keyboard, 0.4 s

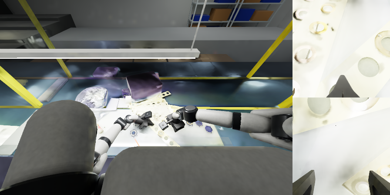R 178 634 338, 1 100 -2, -44 3 90, 57. L 42 669 381, 85 52 -1, -2 2 -100, 0. Base. Camera 685, 0 72 70, 100 1 0

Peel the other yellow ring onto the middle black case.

R> a55 r3 s17 q14 j2 z2
